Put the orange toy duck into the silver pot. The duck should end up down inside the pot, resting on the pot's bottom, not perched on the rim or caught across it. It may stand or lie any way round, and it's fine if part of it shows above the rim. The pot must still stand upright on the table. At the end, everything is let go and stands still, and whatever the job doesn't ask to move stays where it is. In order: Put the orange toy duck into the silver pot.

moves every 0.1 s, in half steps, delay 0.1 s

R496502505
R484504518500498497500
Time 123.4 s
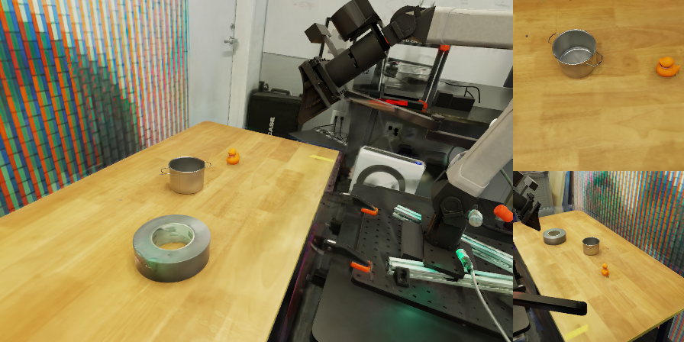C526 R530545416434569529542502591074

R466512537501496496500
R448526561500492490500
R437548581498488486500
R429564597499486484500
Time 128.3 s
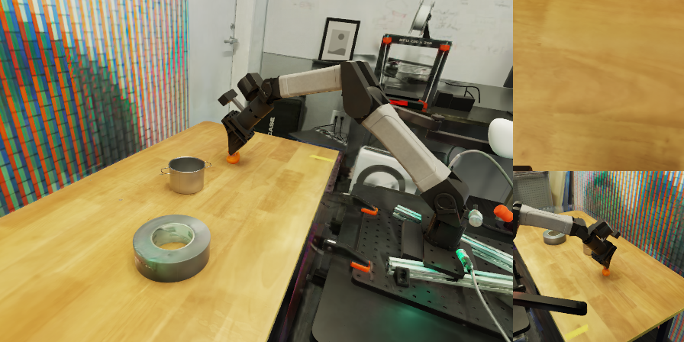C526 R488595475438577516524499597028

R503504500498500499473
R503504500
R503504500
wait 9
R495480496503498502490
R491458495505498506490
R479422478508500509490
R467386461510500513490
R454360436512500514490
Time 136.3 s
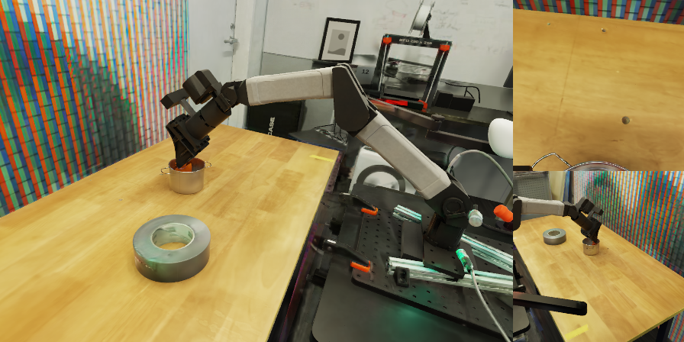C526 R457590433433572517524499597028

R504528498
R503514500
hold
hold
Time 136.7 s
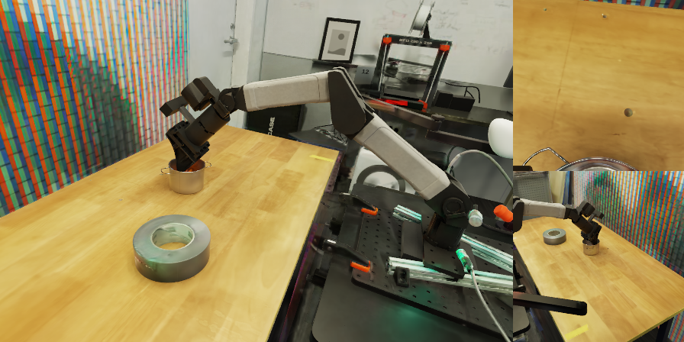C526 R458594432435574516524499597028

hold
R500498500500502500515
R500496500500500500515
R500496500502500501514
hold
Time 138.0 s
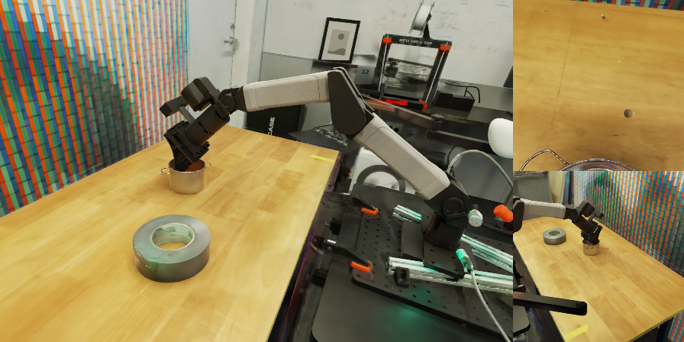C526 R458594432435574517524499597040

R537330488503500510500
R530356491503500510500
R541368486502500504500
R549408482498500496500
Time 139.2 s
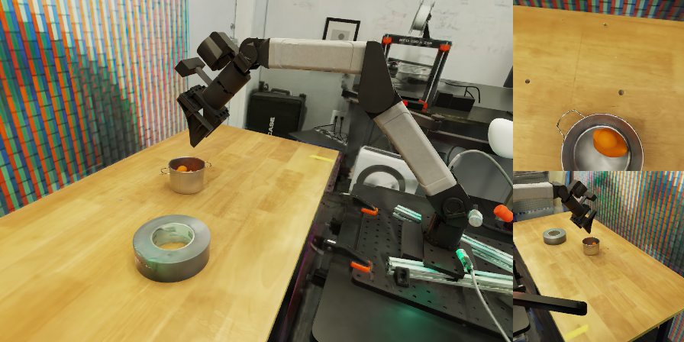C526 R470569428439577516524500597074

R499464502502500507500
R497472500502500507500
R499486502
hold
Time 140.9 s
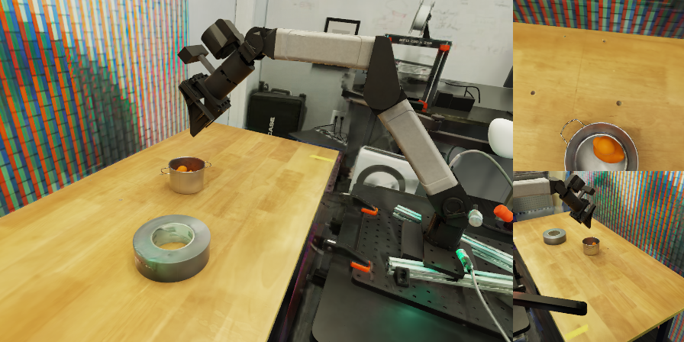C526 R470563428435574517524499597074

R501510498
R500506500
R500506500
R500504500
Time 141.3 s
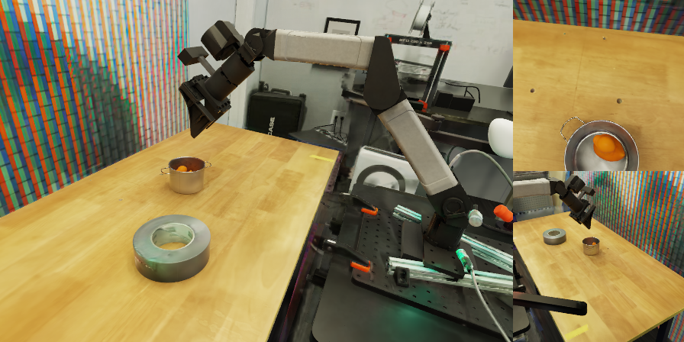C526 R470563428436575517524499597074

R500504500
R500504500
R500504500
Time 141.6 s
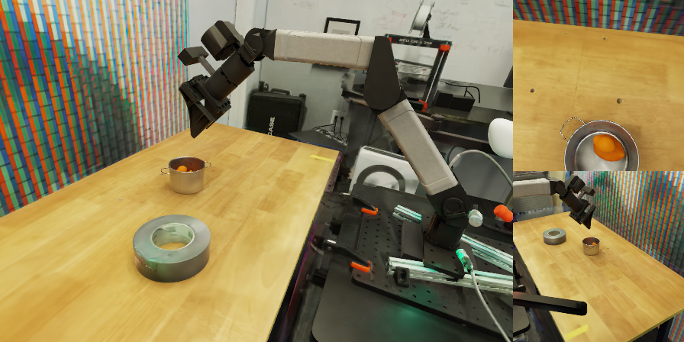C526 R470563428436575517524499597074

done
